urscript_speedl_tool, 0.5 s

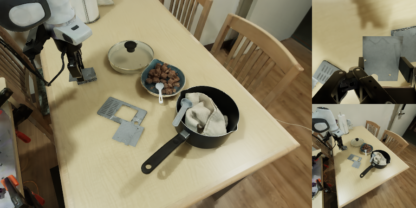R -250 489 514, 0 100 3, -21 -3 98, 58. Camera 586, 3 79 61, 100 -4 0

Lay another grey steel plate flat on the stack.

speedl(in_tool([0.004, 0.087, 0.066, 0.00, -0.01, -0.22]), a=5)
rq_move(122)
